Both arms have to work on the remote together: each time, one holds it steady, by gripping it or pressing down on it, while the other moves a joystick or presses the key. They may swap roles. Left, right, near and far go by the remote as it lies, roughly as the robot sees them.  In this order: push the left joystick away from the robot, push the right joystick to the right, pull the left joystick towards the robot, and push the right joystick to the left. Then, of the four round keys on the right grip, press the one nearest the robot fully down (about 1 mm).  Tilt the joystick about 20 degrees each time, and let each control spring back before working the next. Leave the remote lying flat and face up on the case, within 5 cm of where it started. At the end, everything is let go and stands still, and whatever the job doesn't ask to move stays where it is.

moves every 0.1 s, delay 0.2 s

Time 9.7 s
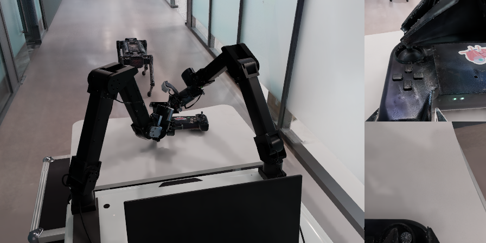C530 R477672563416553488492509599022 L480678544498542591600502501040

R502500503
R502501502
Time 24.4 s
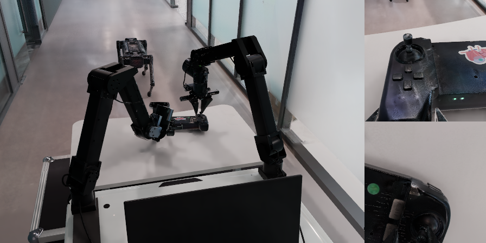C530 R518672560499600509593497538022 L480678544498542591600502501040

R495500498
R496500498
R496500498
R497500498
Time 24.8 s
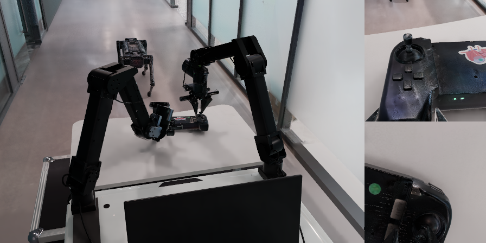C530 R517672560499600509593498538022 L480678544498542591600502501040

hold
hold
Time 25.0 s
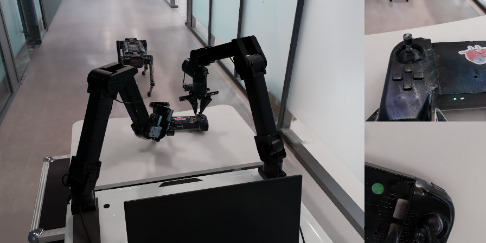C530 R517672560498600509593498538022 L480678544498542591600502501040

hold
hold
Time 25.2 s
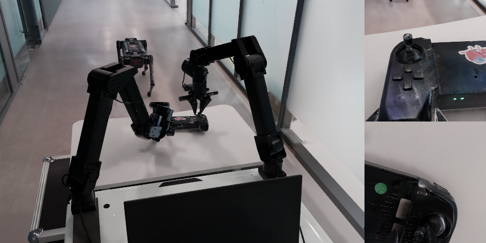C530 R517672560498600508593499538022 L480678544498542591600502501040

hold
R507499502
R514498504
R515495498
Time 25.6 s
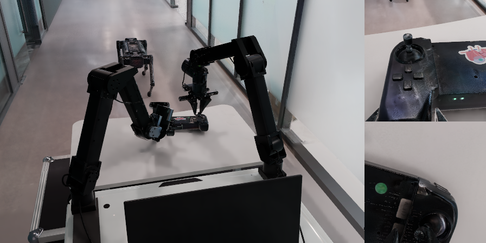C530 R517672560497600508593499538022 L480678544498542591600502501040

R511491491
R507492483499499499477
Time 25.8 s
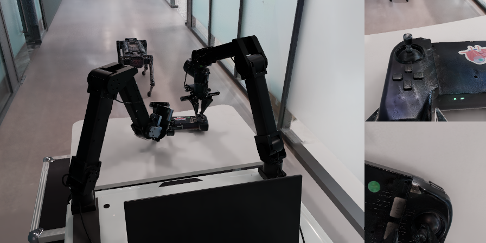C530 R519672560497600507593500537022 L480678544498542591600502501040

R507495480496500497477
R507501484497500496491
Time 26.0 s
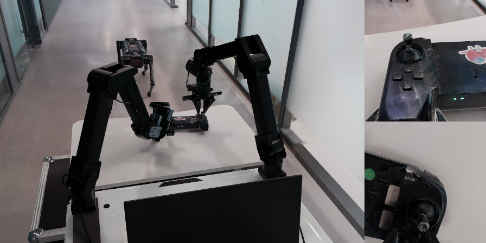C530 R520670557496600507593501538015 L480678544498542591600502501040

R506504488
R505502496
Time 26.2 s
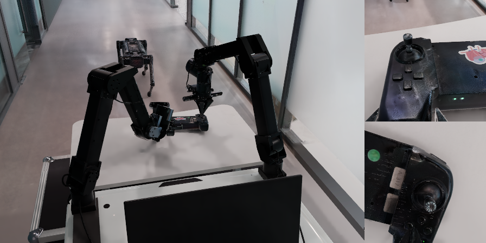C530 R520670553497600504592501538000 L480678544498542591600502501040

R504499502
R504498504
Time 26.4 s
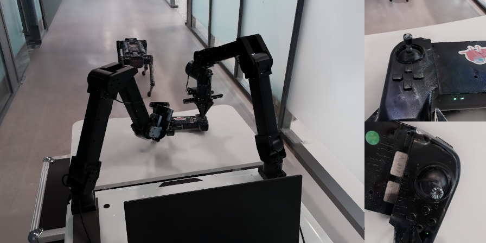C530 R521671550498600502592501539000 L480678544498542591600502501040

R505498503
R505498503
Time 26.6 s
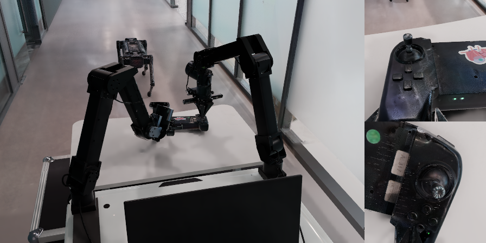C530 R520671550498600502592501538000 L480678544498542591600502501040

R505498503
R504499503
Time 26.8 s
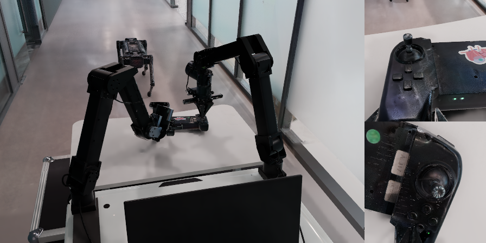C530 R520671550498600502592501538000 L480678544498542591600502501040

R503499502
hold
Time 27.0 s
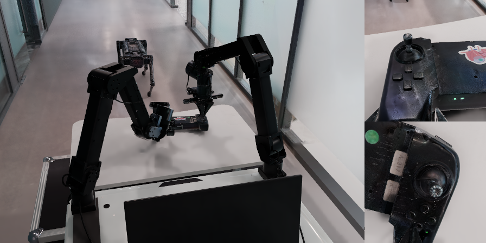C530 R521671551498600503592500538000 L480678544498542591600502501040

hold
hold
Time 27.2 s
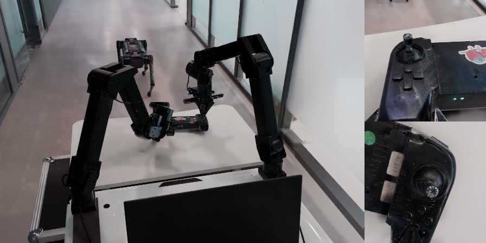C530 R521671551499600503592500538000 L480678544498542591600502501040

hold
R501501500
R501503499
R500505500
R499506500
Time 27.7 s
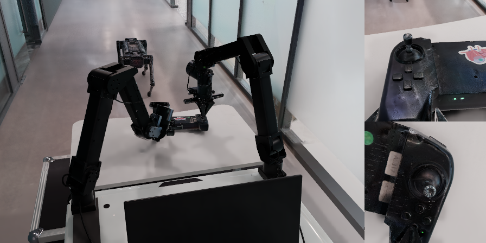C530 R522671551499600504593499538000 L480678544498542591600502501040

R499507500
R499508500
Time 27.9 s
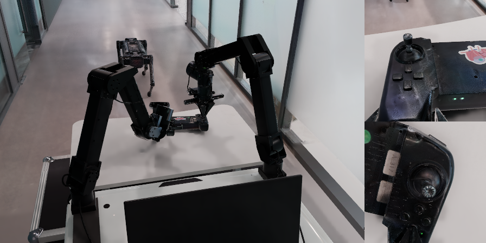C530 R522672551499600504593499538000 L480678544498542591600502501040

R499505500
R499504501
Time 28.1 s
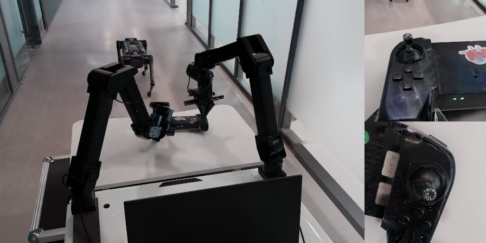C530 R522673551499600504593500538000 L480678544498542591600502501040

R499504501
R499504501
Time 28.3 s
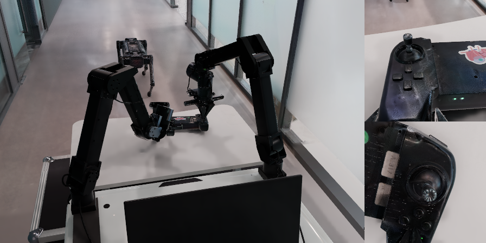C530 R522673551499600504593500538000 L480678544498542591600502501040

R499504501
R499504501
R499504501
R499503501
R499503501
R499503501
R499503501
R499503501
R499503501
R499495501
R500488501
R501476500 L500500500500499500540
R503465498 L500500500500500500540
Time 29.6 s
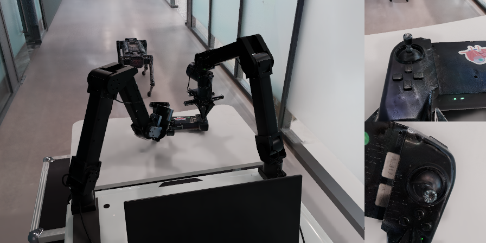C530 R522672551499600504593500538000 L480678544498542591600502501040

R510460497499501500540 L501495495500500500537
R517459497499501500540 L502490489500500500517
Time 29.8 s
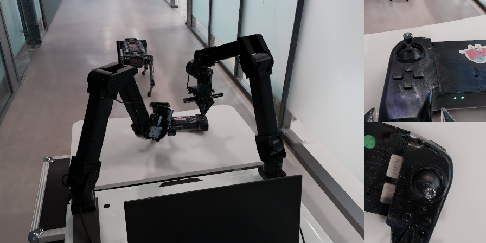C530 R521669552499600504593500538000 L479678544498543590600502501060

R523466498499500500540 L503479478501499500505
R526471499499499500540 L503472470
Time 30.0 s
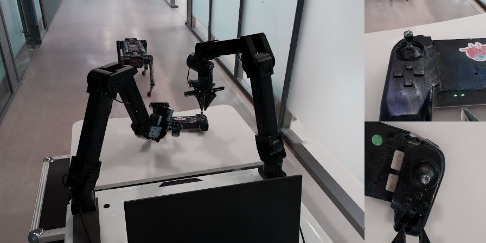C530 R523662552499600505593500537020 L480678543499543590600503500084

R522480499498499500540 L502474473
R517486499499499500528 L500481479
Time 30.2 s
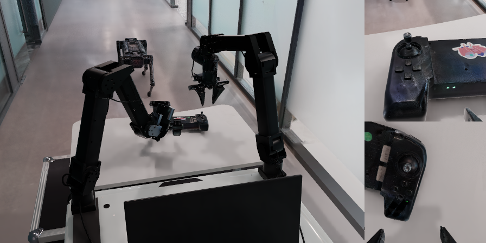C530 R527656553499600505593499536051 L480673538499543590600502500086

R508491497499499500512 L498492488
R503493496 L498497495
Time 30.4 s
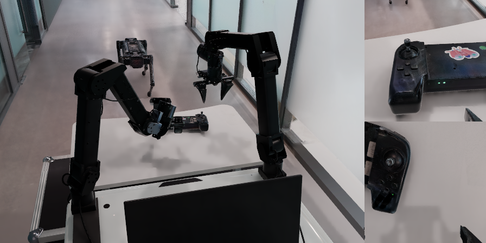C530 R531654554500600505593499536079 L481668533499542591600502500086

R501494496 L498500499
R500494496
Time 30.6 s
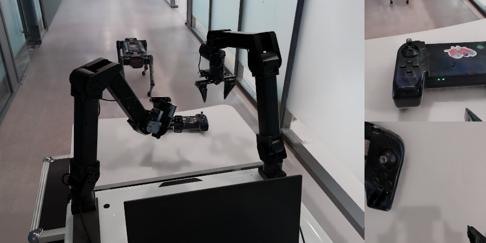C530 R533653554500600504593499536086 L481667531498542591600502501086

R500494496 L499498500
R500494496 L499498500
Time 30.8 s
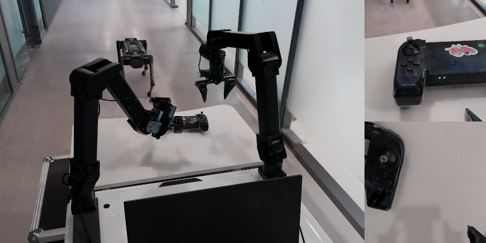C530 R533653554500600504593499536086 L481667531498543590600503501086

R500495497
R500497498
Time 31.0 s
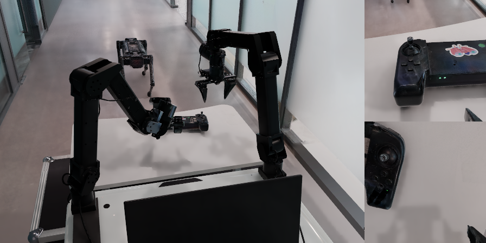C530 R533653554500600504593499537086 L481667531498542591600503501086

hold
hold
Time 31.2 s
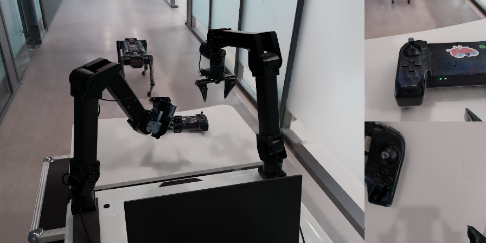C530 R533652553500600504593499537086 L481667531498542591600503501086

hold
hold
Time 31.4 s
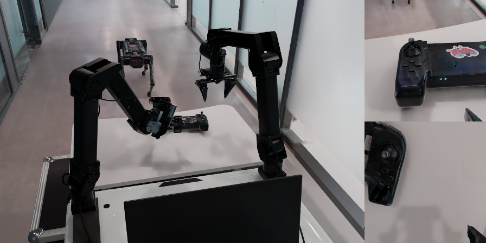C530 R533652553499600504593499537086 L481667531498542591600503502086

hold
hold
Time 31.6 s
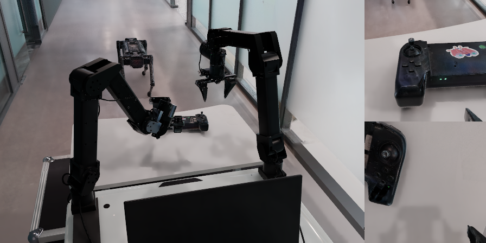C530 R533652553499600504593499537086 L481667531498542591600503502086

hold
hold
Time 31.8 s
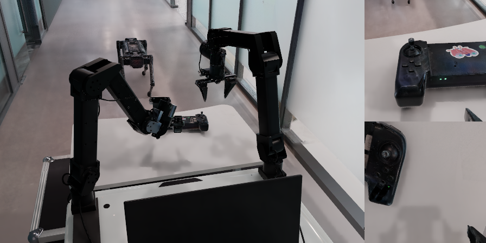C530 R533652553499600504593499537086 L481667531498542591600503502086

hold
hold
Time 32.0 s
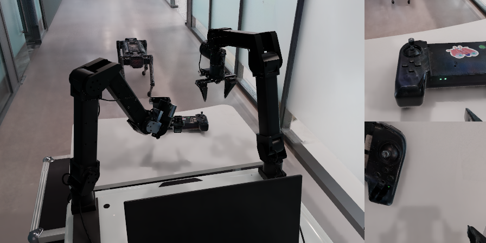C530 R533652553499600504593499537086 L481667531498542591600503502086

hold
hold
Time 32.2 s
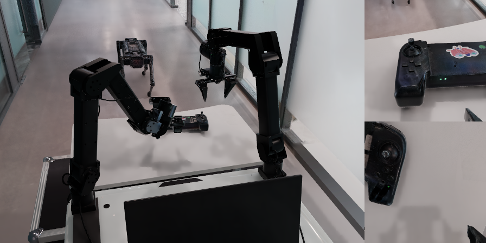C530 R533652553499600504593499537086 L481667531498542591600503502086

hold
hold
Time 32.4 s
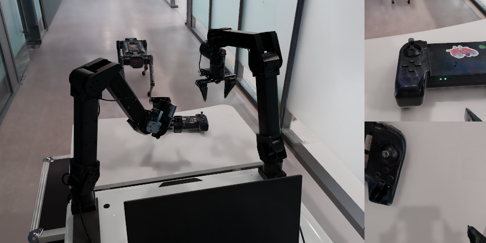C530 R533652553499600504593499537086 L481667531498542591600503502086

done
